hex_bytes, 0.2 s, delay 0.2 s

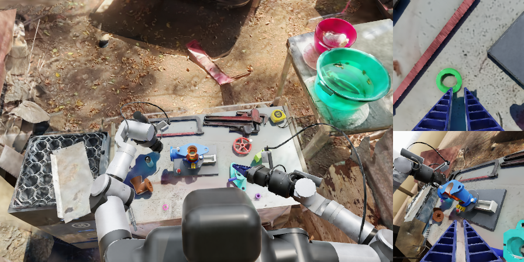R 144 1003 334, -78 33 53, 58 67 45, 12. L -211 1168 490, 18 97 18, 70 0 -71, 20. Camera 1204, -1 90 44, 100 2 0

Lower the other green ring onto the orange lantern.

800800800800800800E388057F98397FC7F17DFD04
